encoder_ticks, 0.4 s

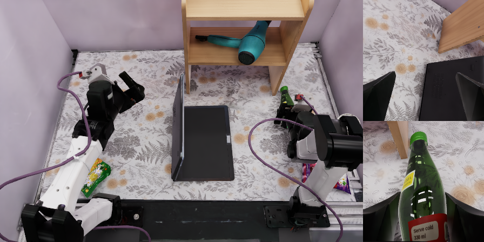R joints -6 104 20 68 0 2, 393 -341 33, 96 -9 -27, -10 -99 -4, 61. L joints -10 62 51 -13 -4 -36, 353 236 233, 91 -9 -41, 14 -85 51, 90. Camera -171 24 959, 49 5 -87, 1 -100 -5
1982,3235,2274,2826,2046,2076,61,1939,2755,2626,1900,2008,1640,90

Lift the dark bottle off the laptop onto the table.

1975,3266,2265,2958,2075,2070,21,1939,2755,2626,1900,2008,1640,90
